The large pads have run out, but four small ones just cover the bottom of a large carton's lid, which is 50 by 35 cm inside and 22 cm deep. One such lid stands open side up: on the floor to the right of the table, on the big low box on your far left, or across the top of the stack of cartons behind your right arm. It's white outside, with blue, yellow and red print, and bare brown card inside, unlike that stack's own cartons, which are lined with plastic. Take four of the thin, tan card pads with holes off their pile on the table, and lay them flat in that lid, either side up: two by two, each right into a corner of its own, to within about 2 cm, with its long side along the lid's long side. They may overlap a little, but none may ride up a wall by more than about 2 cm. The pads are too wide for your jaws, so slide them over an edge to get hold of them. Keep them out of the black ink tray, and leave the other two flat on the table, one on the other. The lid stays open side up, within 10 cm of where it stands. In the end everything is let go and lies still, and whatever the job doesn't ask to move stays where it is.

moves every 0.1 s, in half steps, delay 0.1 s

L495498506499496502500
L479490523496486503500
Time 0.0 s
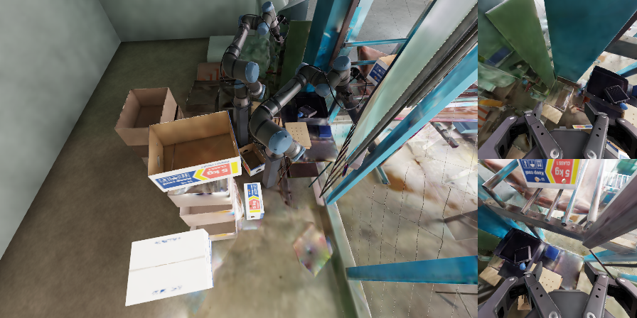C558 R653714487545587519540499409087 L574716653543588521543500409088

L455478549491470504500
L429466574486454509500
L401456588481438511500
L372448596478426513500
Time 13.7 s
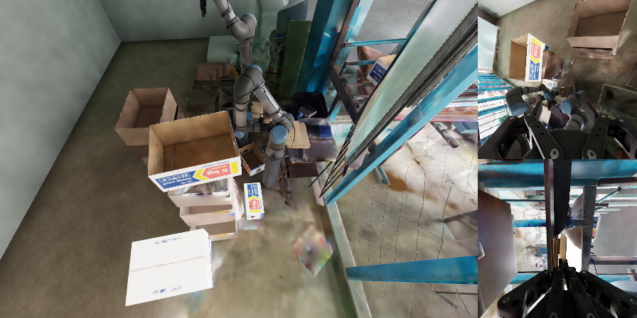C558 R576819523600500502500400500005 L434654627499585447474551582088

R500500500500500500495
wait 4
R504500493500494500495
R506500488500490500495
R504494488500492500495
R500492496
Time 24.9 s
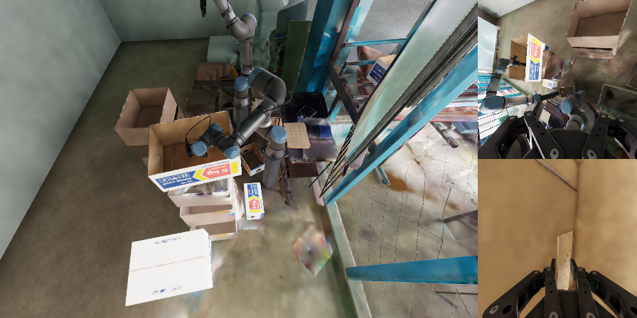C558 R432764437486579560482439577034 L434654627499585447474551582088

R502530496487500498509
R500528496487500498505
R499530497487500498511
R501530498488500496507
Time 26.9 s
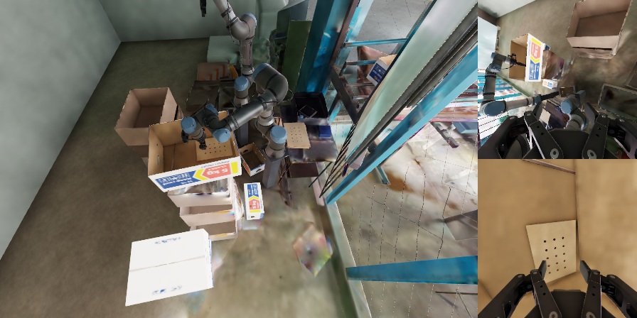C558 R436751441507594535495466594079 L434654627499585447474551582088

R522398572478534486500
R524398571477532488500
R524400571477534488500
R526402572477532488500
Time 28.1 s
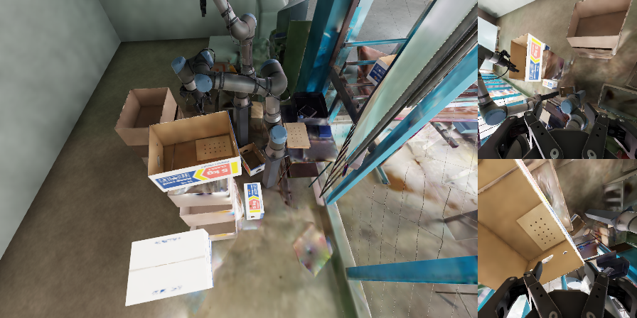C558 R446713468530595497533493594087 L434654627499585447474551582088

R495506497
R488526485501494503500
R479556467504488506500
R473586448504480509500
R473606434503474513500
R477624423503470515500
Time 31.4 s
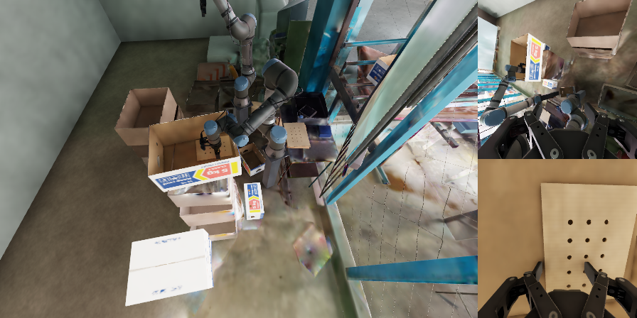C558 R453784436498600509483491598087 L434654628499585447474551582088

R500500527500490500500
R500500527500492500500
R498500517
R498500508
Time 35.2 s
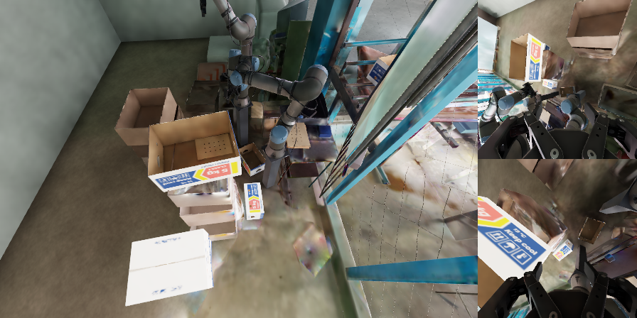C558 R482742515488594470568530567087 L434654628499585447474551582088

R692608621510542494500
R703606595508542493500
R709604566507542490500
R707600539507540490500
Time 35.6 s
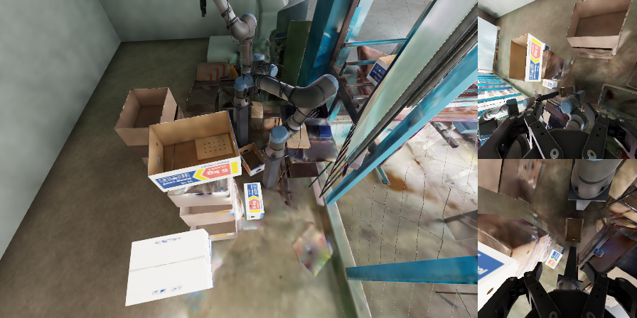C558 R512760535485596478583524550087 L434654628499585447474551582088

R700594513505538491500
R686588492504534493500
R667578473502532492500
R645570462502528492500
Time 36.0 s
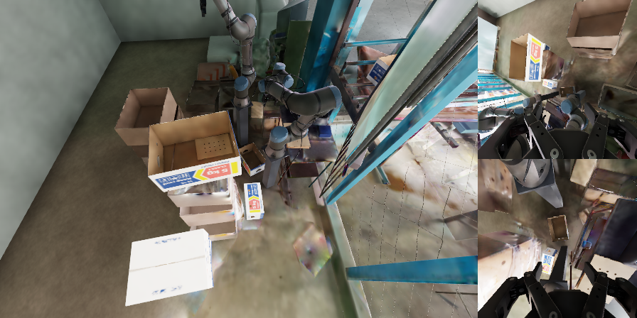C558 R553779539486598486595517527087 L434654628499585447474551582088

R619558456501524494500
R593548458500520496500
R567534465500516496500
R540520478499510497500
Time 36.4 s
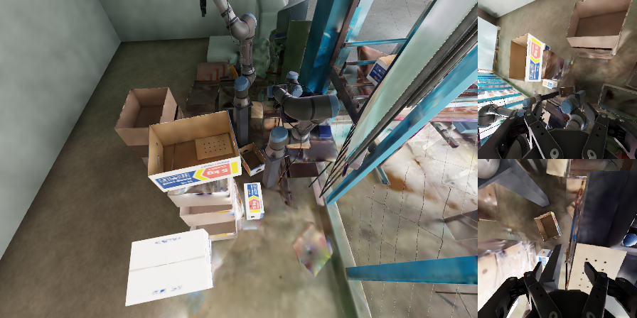C558 R574790531488599488598514512087 L434654628499585447474551582088

R518508491
R505502498
hold
hold
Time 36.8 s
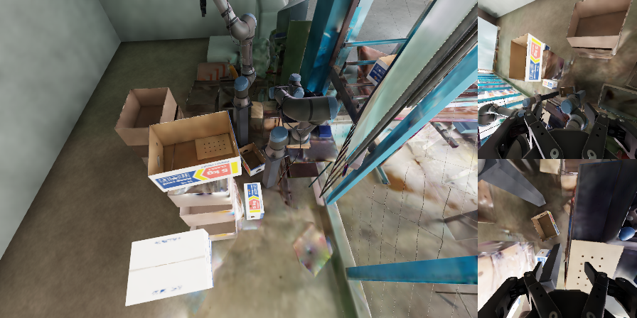C558 R578792530488599488599513509087 L434654628499585447474551582088

hold
R510508498
R540526496504502500500
R582550486507504499500
R618572471511506497500
R639586448510506494500
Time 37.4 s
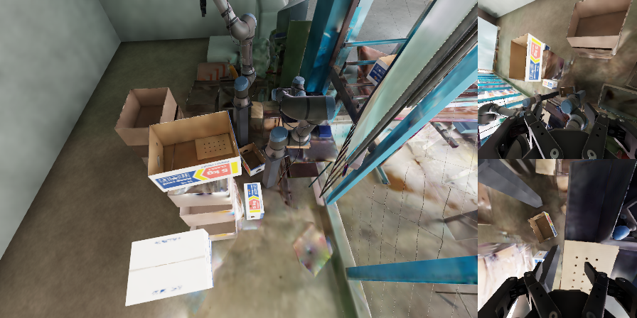C558 R584796529488599491599513509087 L434654628499585447474551582088

R645590424510506494500
R634584405508508493500
R611572397505508494500
R581556407504506493500
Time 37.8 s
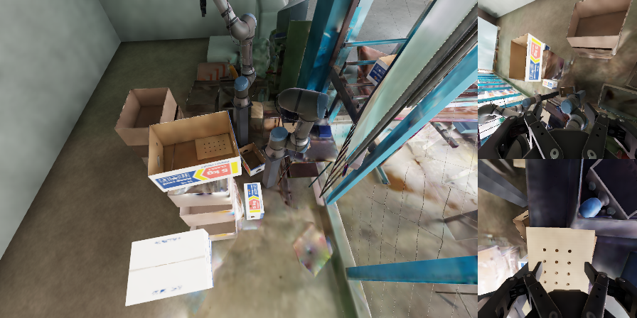C558 R609811517492600498599509505087 L434654628499585447474551582088

R549536435
R522516471
R506504492
hold
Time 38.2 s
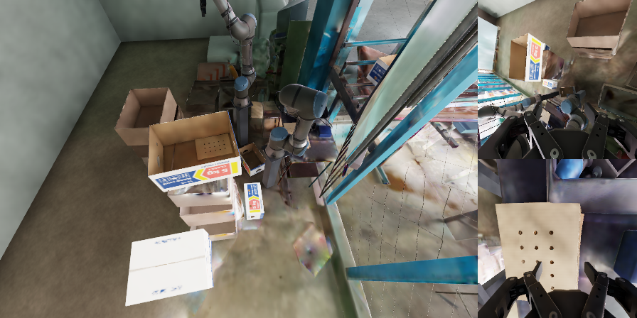C558 R620819504495600499600506503087 L434654628499585447474551582088

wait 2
R500512500
R500524500
R500526500
R500518500
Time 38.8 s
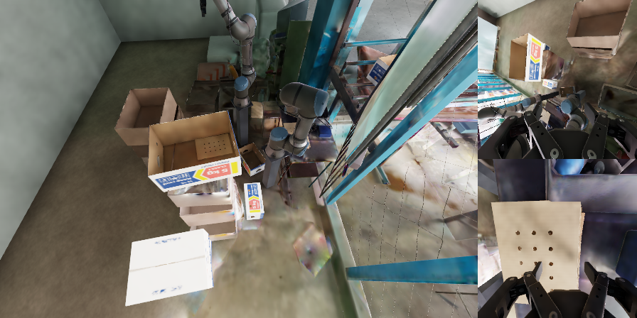C558 R621822504495600499600505503087 L434654628499585447474551582088

R496508500
R492506498
R482502500
R475500501
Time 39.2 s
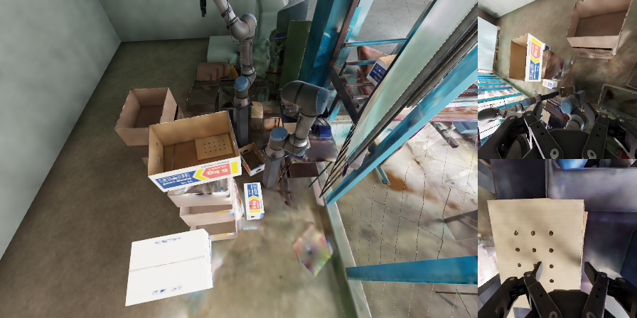C558 R620823504495600499600505503087 L434654628499585447474551582088

R470498502
R468500501502498501500
R468500501
R468500501
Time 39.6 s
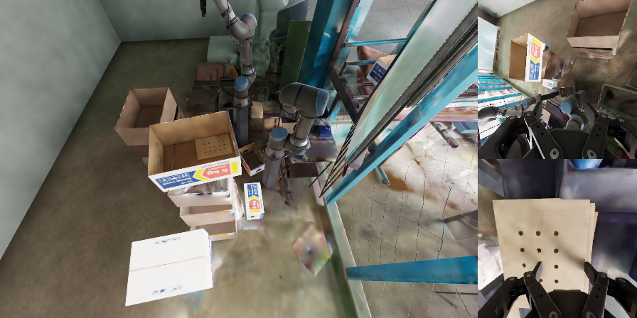C558 R614823504494600500600506503087 L434654628499585447474551582088

R469498504500498500500
R468500501
R479500501
R491500500
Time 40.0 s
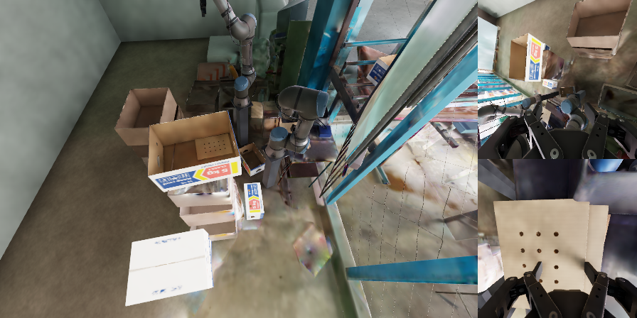C558 R609823504494600500600506505087 L434654628499585447474551582088

R500488500
R500476500
R463452506487502495460
R425438511473506491460
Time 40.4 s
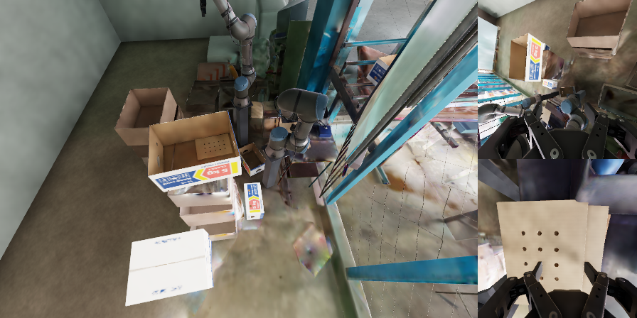C558 R608820504494600499600506504087 L434654628499585447474551582088

R400426516467508481460
R402428515468508475460
R405430514473506468472
R407430515478506464481
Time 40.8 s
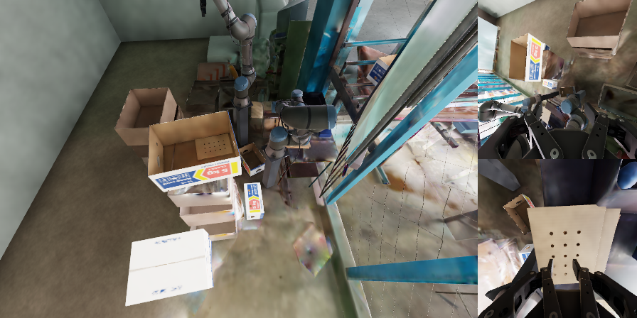C558 R591808506506598479600494500037 L434654628499585447474551582088

R410434514484504460500
R413436516488502458500
R418440514492500458500
R421440514497500458500
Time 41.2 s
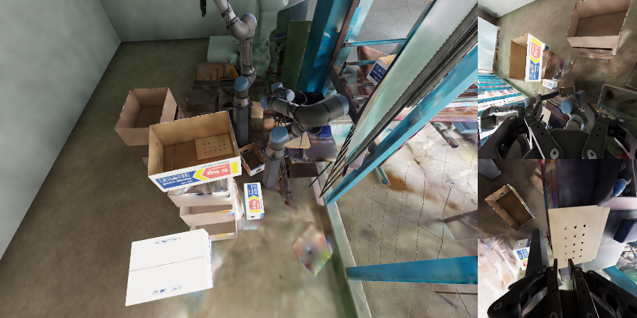C558 R575796509529590469595469500025 L434654628499585447474551582088

R451464508500500473500
R479484505501500489500
hold
hold
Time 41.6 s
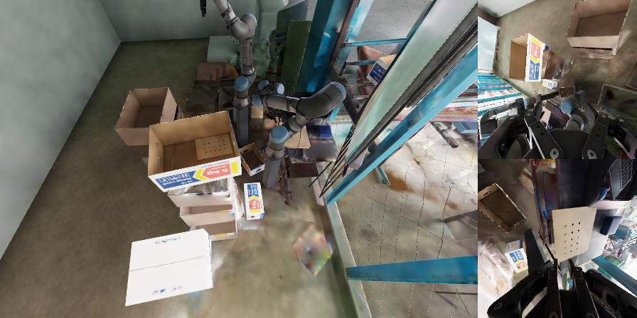C558 R567790510542585468589455500025 L434654628499585447474551582088

hold
hold
R500514504500498491500
R504548513504492471500
R514588525512482446500
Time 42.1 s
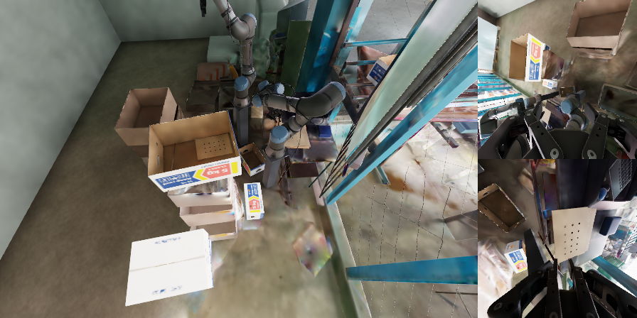C558 R567792511545583469588452500025 L434654628499585447474551582088

R525608535523472429500
R531598541531464426500
R529574540534462439500
R521542529526470462500
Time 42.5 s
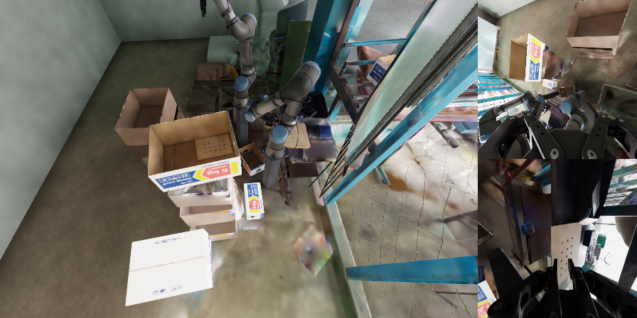C558 R571809517580560491560420504025 L434654628499585447474551582088

R511518514513486484500
R503504504503498495500
hold
hold
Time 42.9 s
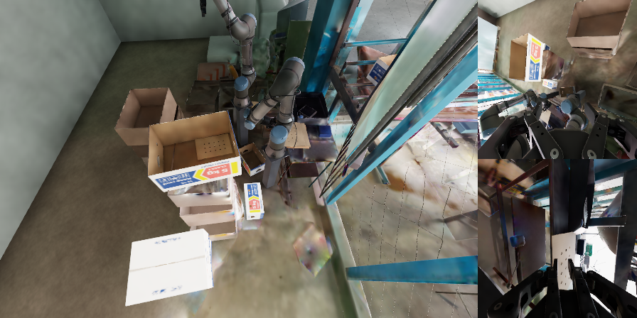C558 R573813520587550504550413502025 L434654628499585447474551582088

hold
hold
R500510500
R503522499
R503532499
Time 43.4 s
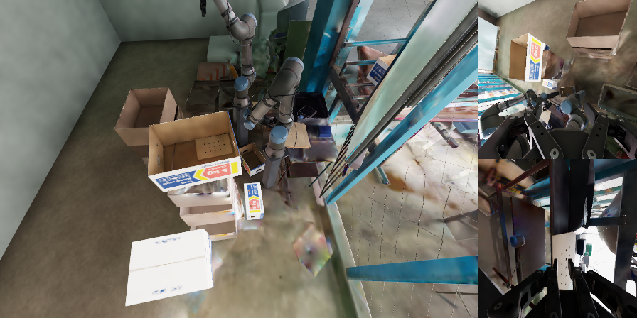C558 R573814520587550503550413502025 L434654628499585447474551582088

R505532498
R513526500
R522520500
R529514501
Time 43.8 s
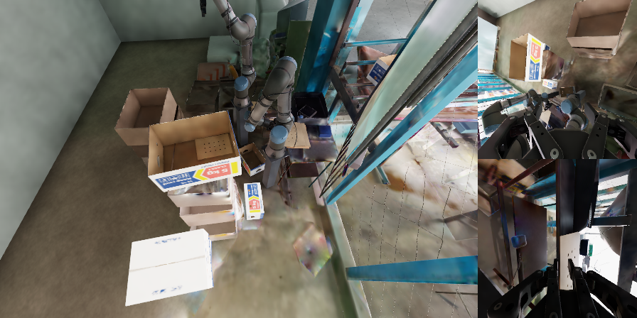C558 R575819520587550503550413502025 L434654628499585447474551582088

R529514501
R529514501
R529516501
R520498501
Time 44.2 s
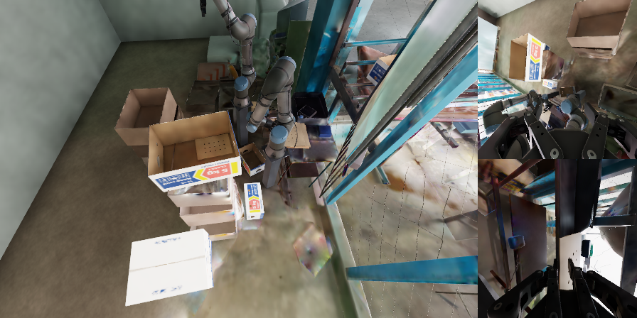C558 R580822520587550503550413502025 L434654628499585447474551582088

R509482500
R503466499501498494500
R504464500501498485500
R504462502501498480488
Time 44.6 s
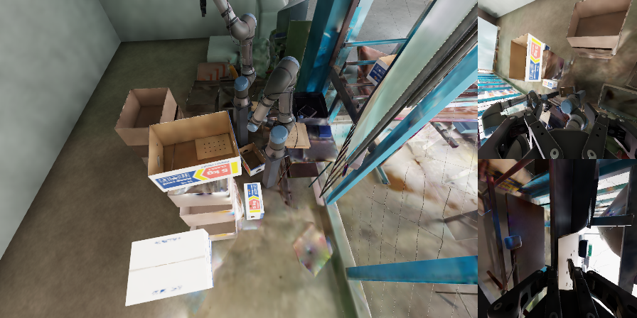C558 R582818520588548504548412502025 L434654628499585447474551582088

R502464501501500480488
R502468501500500482475
R504472502502500483486
R506476501500500487487
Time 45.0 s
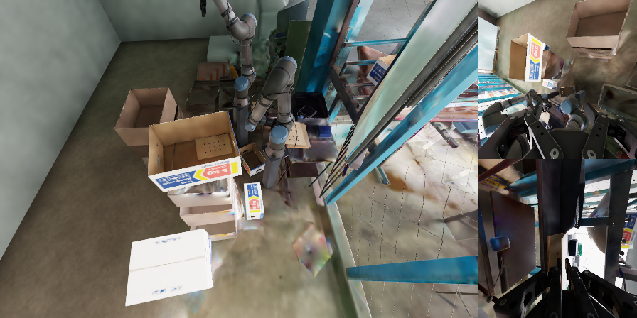C558 R582812520593537504537407502010 L434654628499585447474551582088

R506480501501500489493
R504484500499500493495
R504488502501500494495
R497480501501500480495
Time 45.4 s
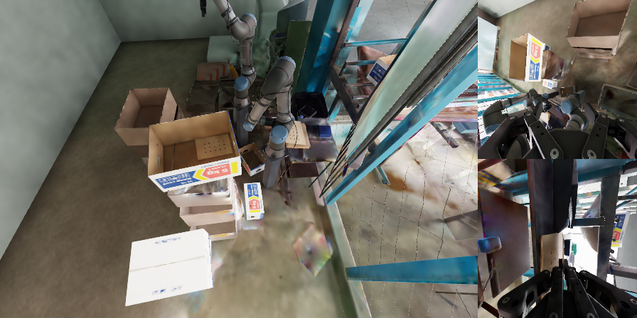C558 R583808520595530504530405502005 L434654628499585447474551582088

R493470501501500467495
R468448515513508480495
R450434531522514505495
R435424543529520522495
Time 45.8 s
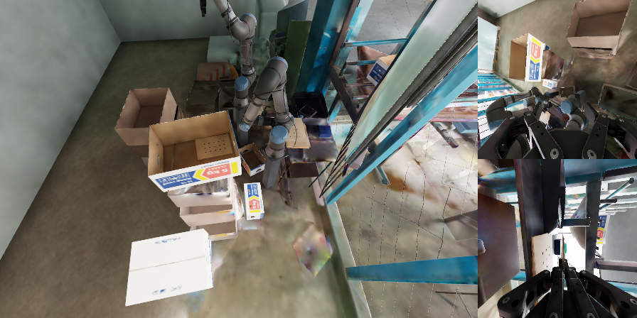C558 R580802522598518503518402497005 L434654628499585447474551582088

R437422544526522520495
R434422545525526517495
R435420543522528518495
R432420544520530517495
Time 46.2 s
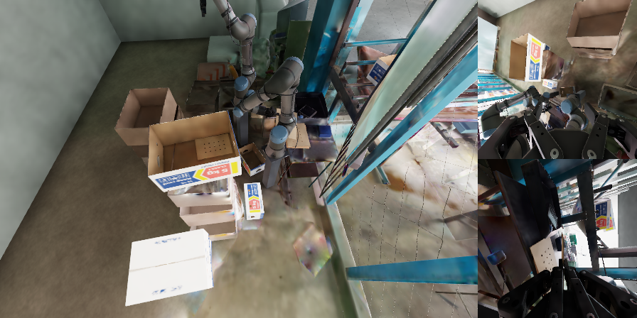C558 R568787530595531492528407477005 L434654628499585447474551582088

R432418544519532516495
R456448529513522509495
R483480511505510503495
hold
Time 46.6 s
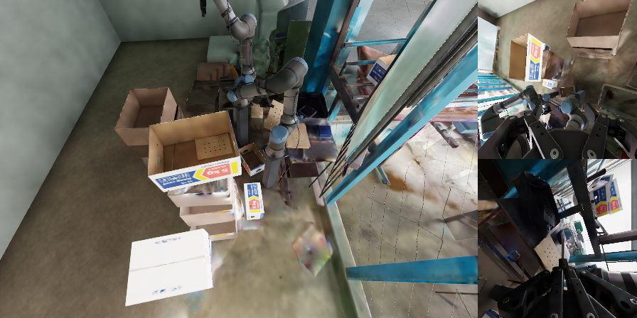C558 R558775537590540481531413463005 L434654628499585447474551582088

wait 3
R490496502503500504495
R460480509512502508495
R414454514525506517495
R370426517536512525495
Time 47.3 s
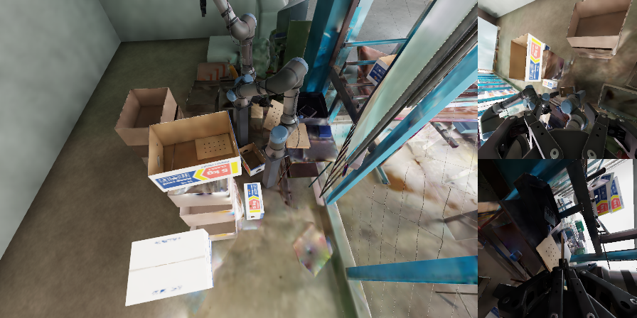C558 R556775537589542481532414461005 L434654628499585447474551582088

R340396510545518534495
R319368497549522541495
R310338477548526547495
R315314453542530553495
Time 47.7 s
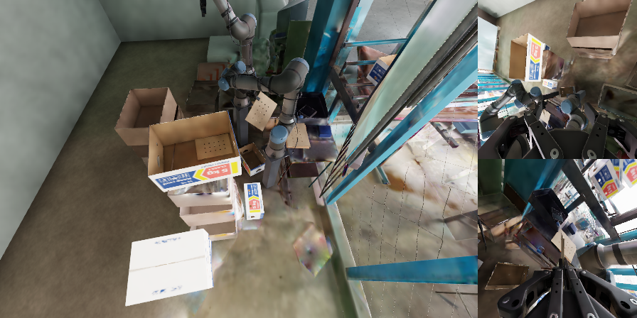C558 R529758539577562487542435437005 L434654628499585447474551582088

R334294429535532558495
R360286408528534559495
R392284395520532557495
R426294390513530554495
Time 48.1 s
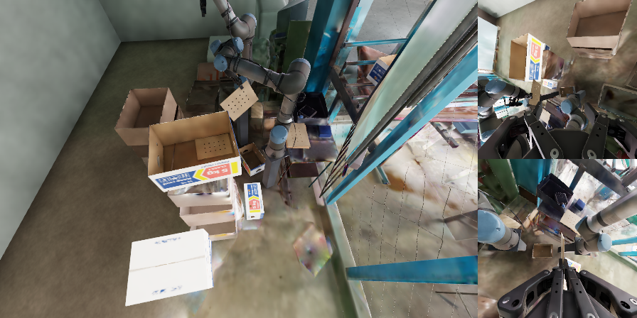C558 R494717525544590492543471414005 L434654628499585447474551582088

R457314395505524547495
R480344407501520538495
R496382428498516530495
R503428454497510519495
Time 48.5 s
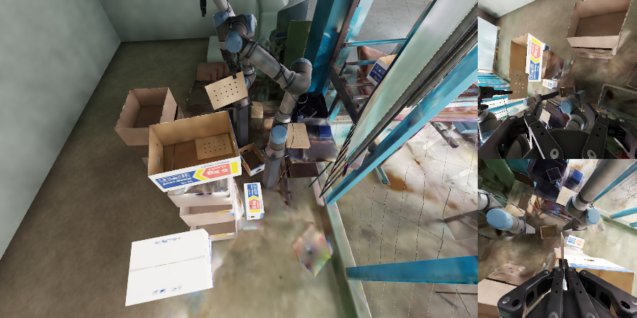C558 R486685507515598491535486407005 L434654628499585447474551582088

R504468479498504508495
R501492494
hold
hold
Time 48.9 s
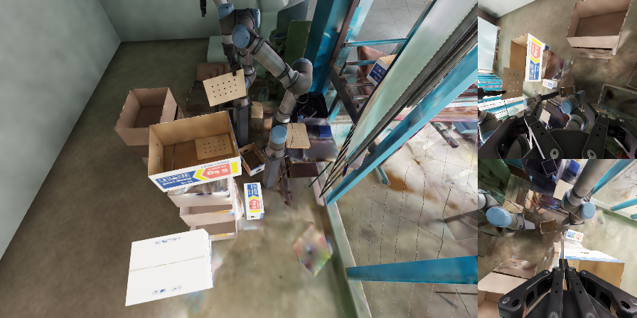C558 R487678503509599489533487407005 L434654628499585447474551582088

hold
R485502490499502502495
R441510461491508504495
R382524415480516508495
R336534369468522506495
R317540327461524502495
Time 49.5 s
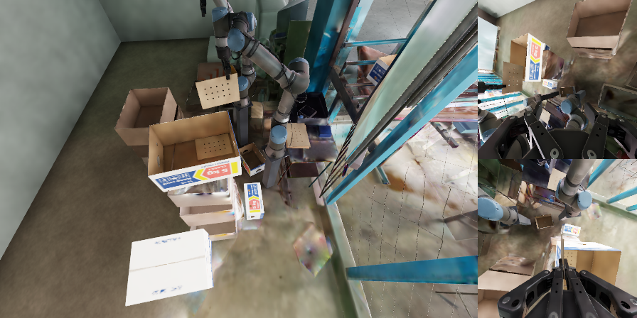C558 R473681493505598481528481406005 L434654628499585447474551582088

R320538302456524498495
R340536290457522492495
R372530302461518489495
R409524336469514486495
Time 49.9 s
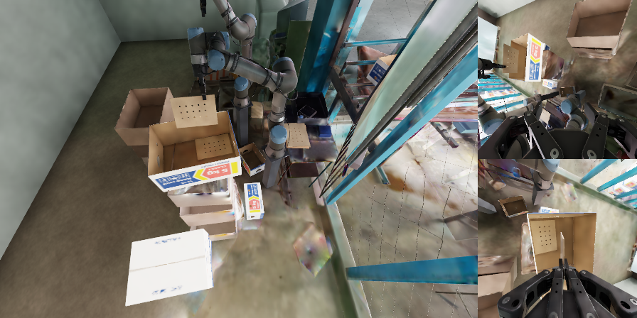C558 R442687458503590456513456411005 L434654628499585447474551582088

R447516392480508492495
R478508451491504495495
R495504488
hold
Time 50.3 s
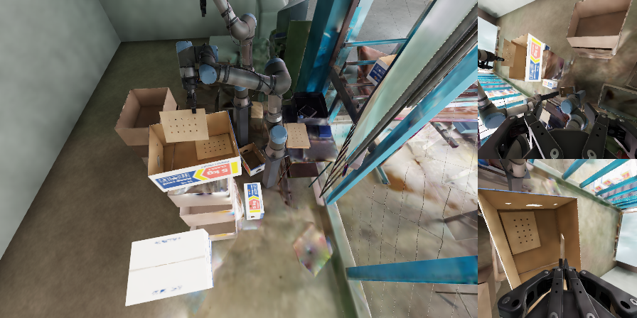C558 R432690440504584445507445417005 L434654628499585447474551582088

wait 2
R491514491
R468552466503494499495
R440602429504490500495
R424648394507484499495
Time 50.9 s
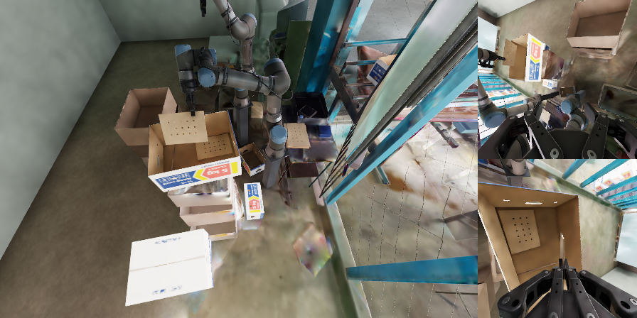C558 R429695436505584446508446416005 L434654628499585447474551582088

R428676373508484502495
R443688365508484502495
R465680372508484502495
R482648394506488501495
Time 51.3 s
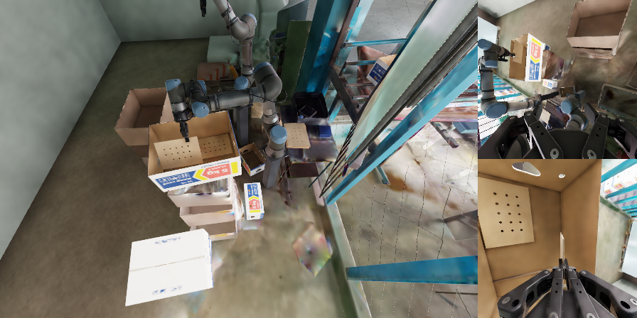C558 R417727414510587451517450415005 L434654628499585447474551582088

R495596430504492500495
R500544469
R500512491
hold
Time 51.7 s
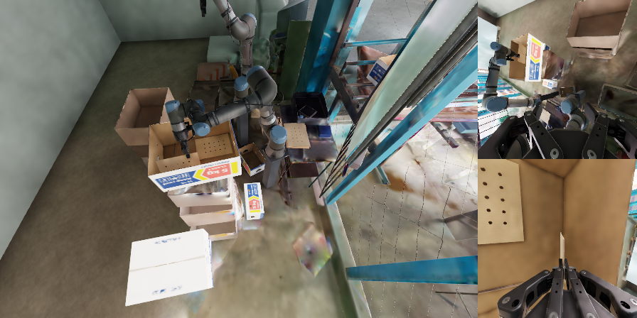C558 R416743402512588454521452415005 L434654628499585447474551582088

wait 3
R495508493
R490516484
R490518484
R491518482
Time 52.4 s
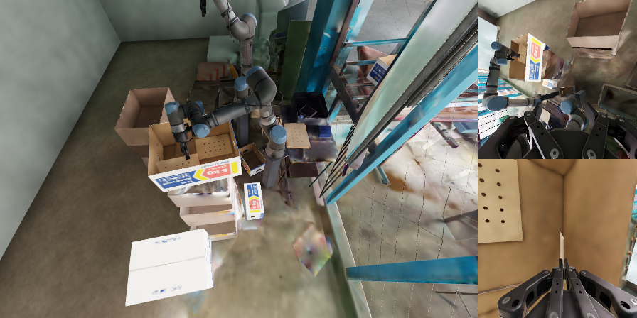C558 R414745401512588454521452415005 L434654628499585447474551582088

R489518481
R492516485
R496506494
hold
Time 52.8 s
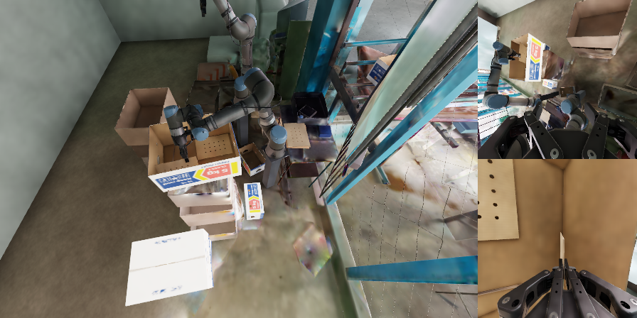C558 R413747398512588454521452415005 L434654628499585447474551582088

R500500500500500500514
R500500500500500500507
R500500500500500500507
hold
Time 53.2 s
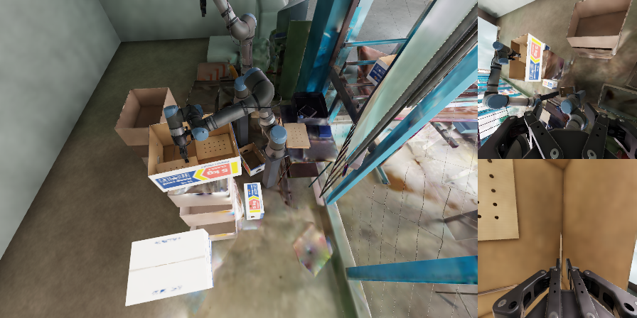C558 R413747398512588454521452415013 L434654628499585447474551582088

hold
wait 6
R500492496497502501500
R502486492494504499500
R502494496496502500505
